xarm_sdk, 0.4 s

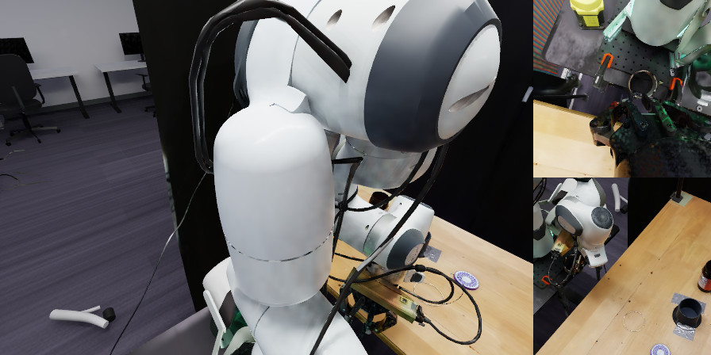R 228 14 64, -38 -6 -92, -35 93 8, 30. Camera -148 -168 722, 47 71 -53, 83 -55 0
arm.set_servo_cartesian([228.0, 13.7, 64.1, 174.9, -22.3, -157.6])
arm.set_gripper_position(288)

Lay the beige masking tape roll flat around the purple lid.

arm.set_servo_cartesian([217.2, 3.2, 52.0, 175.9, -22.0, -158.7])
arm.set_gripper_position(289)
